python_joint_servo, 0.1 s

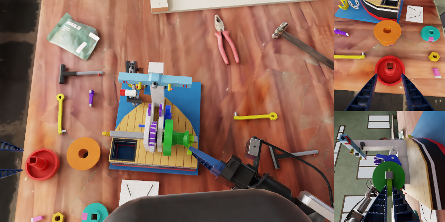R joints 18 -58 30 -123 -4 -24 22, 276 -81 135, 63 78 -2, -1 -2 -100, 9. L joints -36 91 -60 -74 -28 -72 29, 298 366 87, 4 -71 -71, -100 -6 0, 48. Camera 134 -7 775, 37 -3 -93, -7 -100 0
right.servo_j([0.323, -1.010, 0.519, -2.140, -0.069, -0.412, 0.378])
right.gripper.move(0.009)
left.servo_j([-0.621, 1.591, -1.048, -1.290, -0.494, -1.261, 0.502])
left.gripper.move(0.048)

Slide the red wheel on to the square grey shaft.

right.gripper.move(0.000)
left.servo_j([-0.615, 1.586, -1.048, -1.307, -0.499, -1.240, 0.496])
